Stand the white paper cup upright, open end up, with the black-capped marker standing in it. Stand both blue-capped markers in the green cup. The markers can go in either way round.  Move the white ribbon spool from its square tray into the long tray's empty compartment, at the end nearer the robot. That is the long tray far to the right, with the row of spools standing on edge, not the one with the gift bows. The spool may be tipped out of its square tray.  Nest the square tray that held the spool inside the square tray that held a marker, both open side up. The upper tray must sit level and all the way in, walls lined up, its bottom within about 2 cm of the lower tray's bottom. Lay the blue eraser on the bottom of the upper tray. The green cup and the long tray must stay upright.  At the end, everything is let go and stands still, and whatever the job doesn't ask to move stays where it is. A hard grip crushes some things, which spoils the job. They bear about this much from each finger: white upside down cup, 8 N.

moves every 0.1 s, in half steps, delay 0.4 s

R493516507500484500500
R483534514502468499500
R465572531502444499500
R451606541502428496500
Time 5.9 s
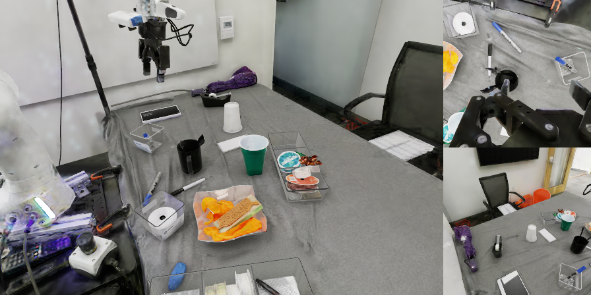C534 R445569446483598487438500579084e360472388

R438632547502420496460
R432644546501416494460
R432646546501416494460
R432646546502416496461
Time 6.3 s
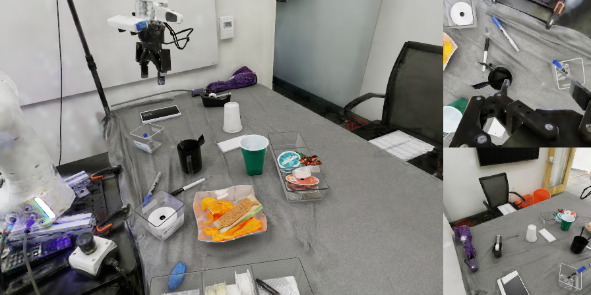C534 R441576450485598486423498564084e362472389

R437640546502414496471
R441634545502412496480
R456606535502422496490
R467582525502434499500
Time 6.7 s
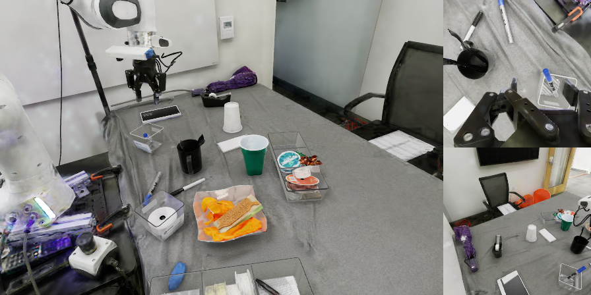C534 R430597460493598482404498528054e366472394

R485546513502458499500
R496520505503476498500
R503506501503486498500
R503500498502490496500
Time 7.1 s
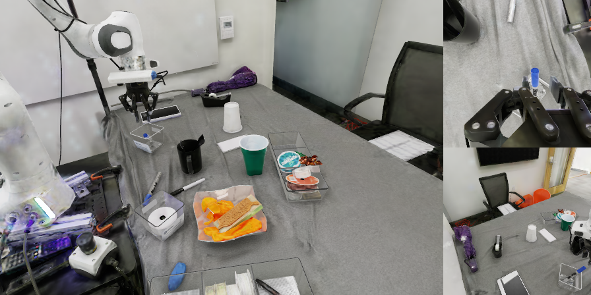C534 R421615466501598482401499489034e371473401

R502498496502492496500
R502498496502494496500
R501498494
R501498494
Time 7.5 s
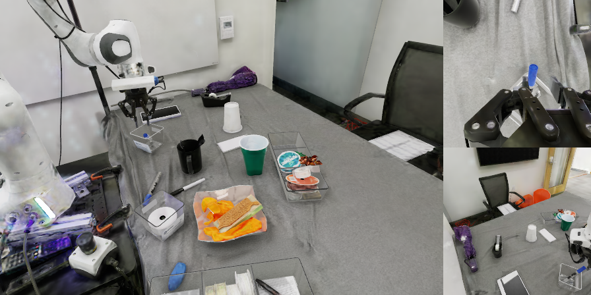C534 R421618467502598482402498481034e374473404

R501496494
R499494496
R501494497
R501494497
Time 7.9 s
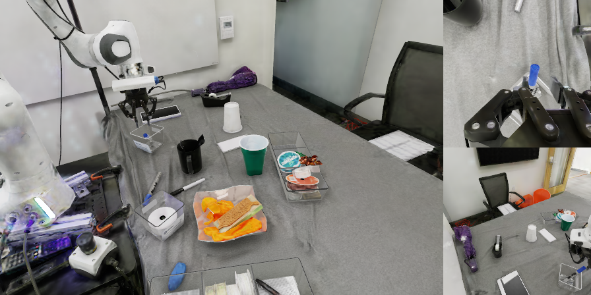C534 R421618467503598483402500478034e373473404

hold
hold
hold
hold
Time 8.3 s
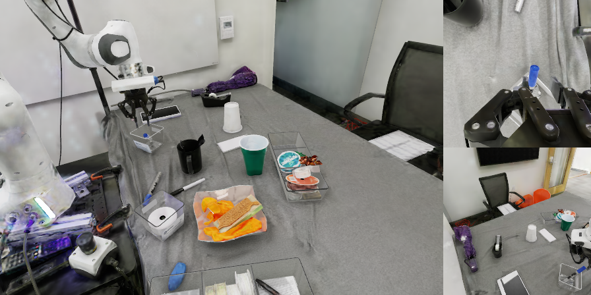C534 R421618467504599483402500478034e373473403

hold
R502518499
R502536496
R502548496
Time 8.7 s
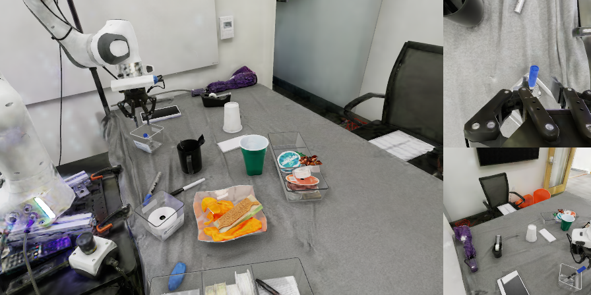C534 R421617467504599483402501478034e373473403

R502558496
R504562499
R506564501
R505552504498506501500
R505540504498506501500
R506528505500508500500
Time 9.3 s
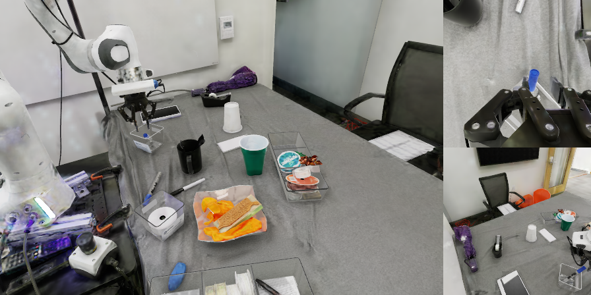C534 R420622465505599484403501475034e375474405

R509520506500508500500
R510516508500508500500
R511514505500506500500
R512514506500506500466
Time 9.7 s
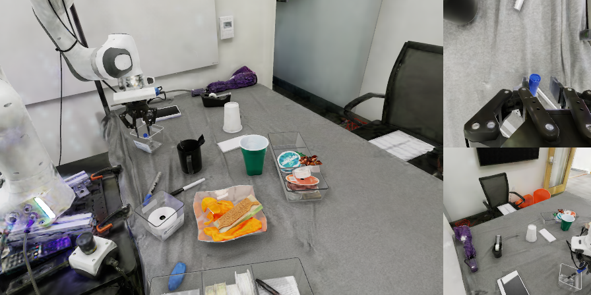C534 R420628465504598483403500475034e379475408

R511514505500506500466
R509514506500506500468
R509512506500506500478
R505510507498504501484
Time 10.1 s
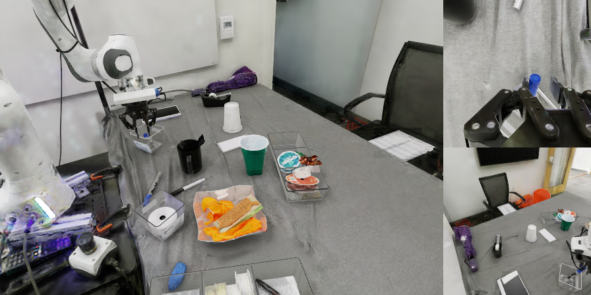C534 R420628465504599483403500475032e379475409

R502510506498504501484
R502510506498502501484
R502510506
R501510504
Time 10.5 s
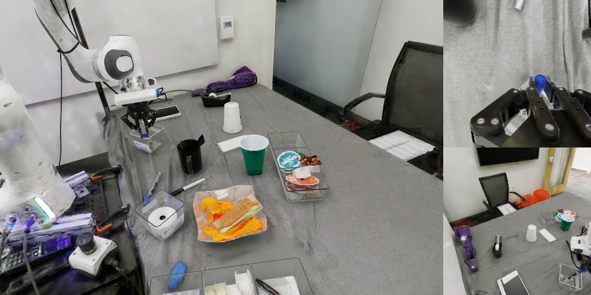C534 R421628465505599484403501477016e380475409

R501510504
R499510503
R502478499
R501448494
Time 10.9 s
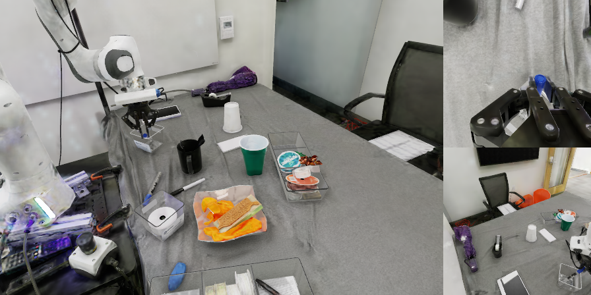C534 R421628465505599483403501477016e380475409

R502404489
R502362482
R506338477
R508332470500494500490
R545364457493488497490
R584400445487482495490
R620432437479480495490
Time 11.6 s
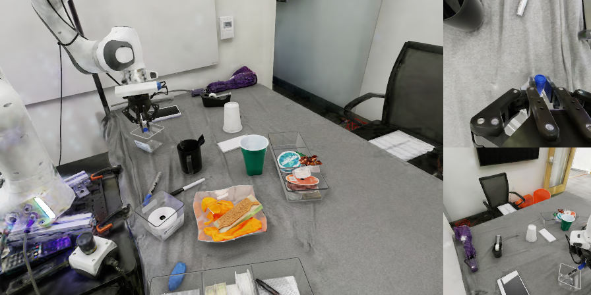C534 R423619465504598482402500480016e375474404

R642454434475478495490
R649462439476478497490
R651466445477480499490
R653468448477480499490
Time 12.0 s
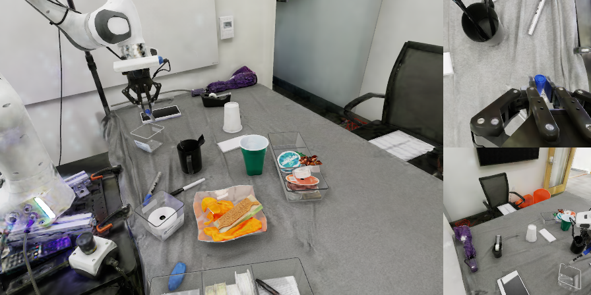C534 R435600458511597477403505475016e366472395

R656466451477480499490
R654466452477480499490
R655466454477482499490
R655464454477482499490
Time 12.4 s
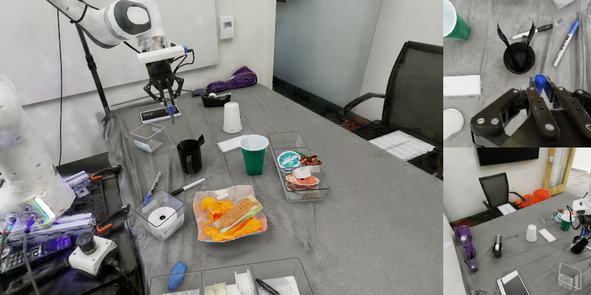C534 R459595448518593468406506466016e373472397

R658464455477482499490
R658464455476482500490
R658464455474480498490
R658464457473480496490
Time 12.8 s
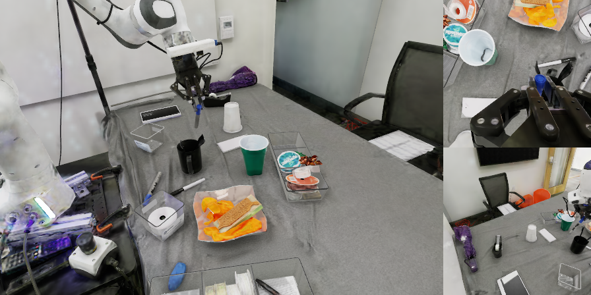C534 R484591439525588460409507458016e384475402

R658464457473478496490
R634466466474482498490
R611470475477484499490
R569478491484488501490
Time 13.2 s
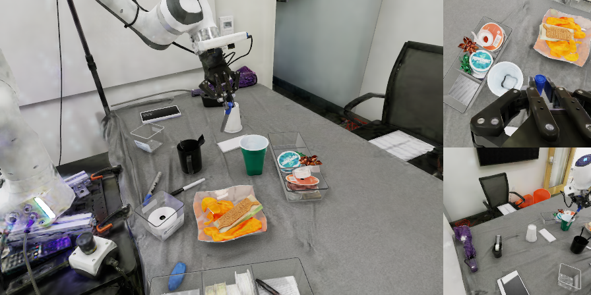C534 R508586430532582453413505450016e395479405

R534482503491492504490
R510482508495496503490
R498480508496496505490
R495480506496496505490
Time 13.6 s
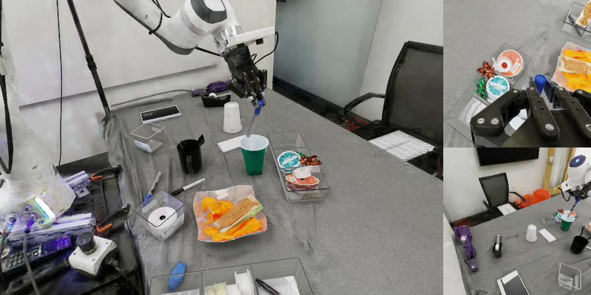C534 R527584423539576447417503444016e404484408

R492482506496498505490
R490484507
R490490510
R488494508
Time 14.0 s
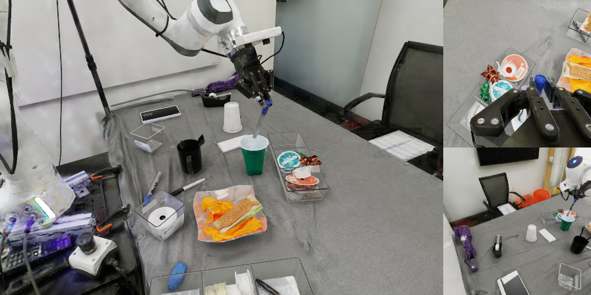C534 R529584424539575447418502442016e406485409

R491498504
R491500501
R494500499
R494498499
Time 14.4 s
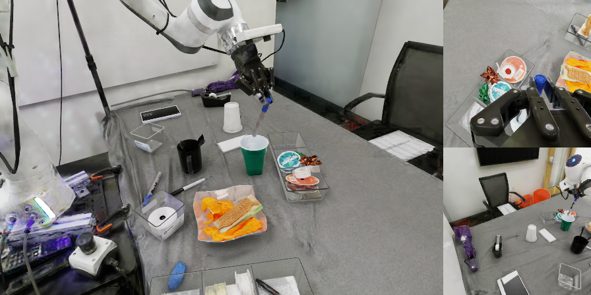C534 R529582424539574446419500442016e406485409

R496498498
hold
hold
R496502498
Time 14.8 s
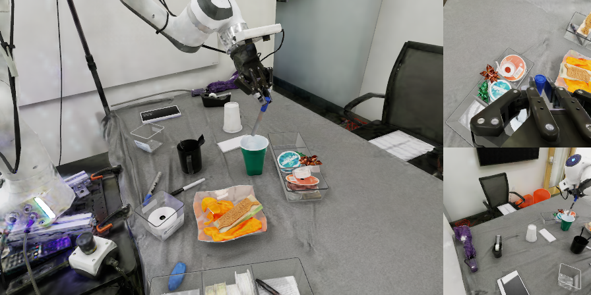C534 R528582425538575446419500442016e406485409

R496502498
R496502498
R496502498
R499502498
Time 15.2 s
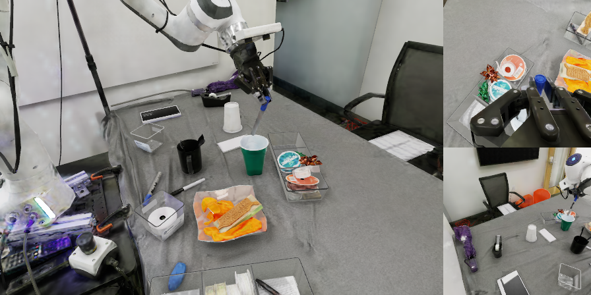C534 R528582425538575446418500442016e406485409

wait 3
R500524500
R498550501
R499576503
R506596508
R513606508
R518610509500500493490
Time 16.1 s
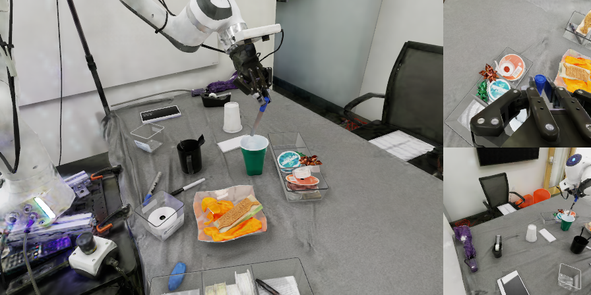C534 R527583424537575446418498442016e406485409

R520604508499500491490
R521598510499500491490
R521580510499500491490
R521564510500500490490
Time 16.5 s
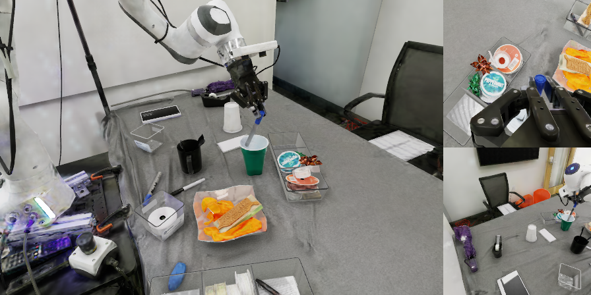C534 R524596425535577446419497442016e409488411

R524552510500498490490
R524548510500498490490
R521548510499500491490
R521550510499500491490
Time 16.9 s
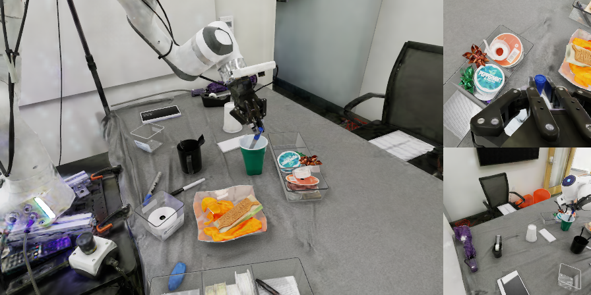C534 R524609425535577446418497442016e414492413

R521538510499500491490
R524528510499498491490
R526516509499498491490
R527512511499500491490
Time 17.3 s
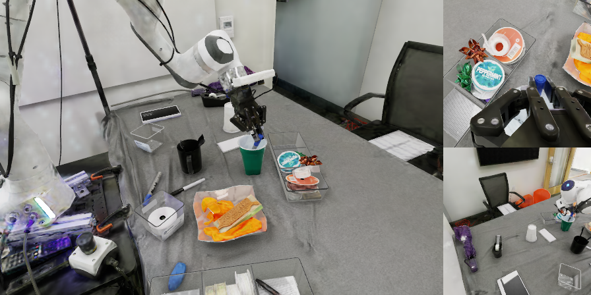C534 R524614425535577446418497442016e416494414

R526510509499500491514
R526510509499500491514
R523510509500500493514
R519510506499500496507
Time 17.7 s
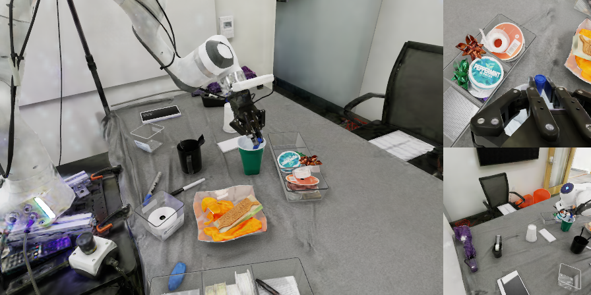C534 R523616425535577446419497442016e417495415

R512508504
R507504503
hold
hold
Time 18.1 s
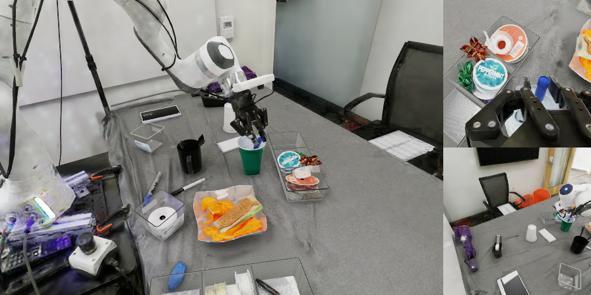C534 R526617426538575446419499442030e418496416

R496496498
R496496498
R496496498
R496496498
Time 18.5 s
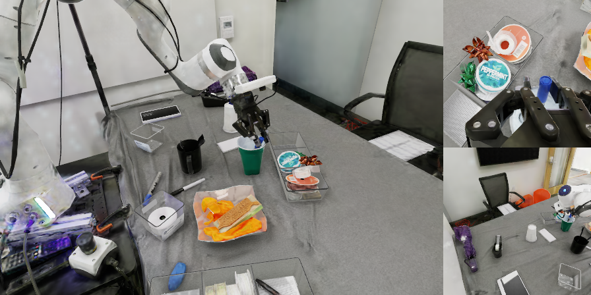C534 R527618426538575446418500442030e419497416

R496496498
R496496498
R496496498
R496496498
R496496498
R496496498
R496498498
R496498498
R496500498
R495500496
R493500497
R494500499
R496500498
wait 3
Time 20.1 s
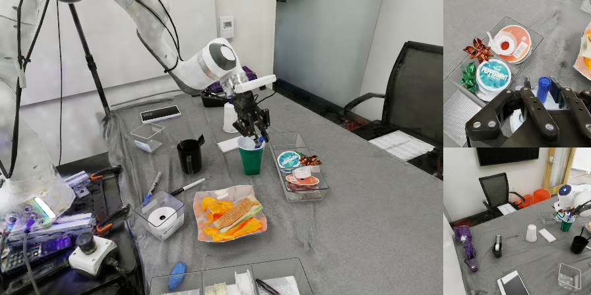C534 R527617426538575446418500442030e419497416

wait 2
R494474512
R486448522
R474428525503502505500
R462420529507506510500
R445444504518520526500
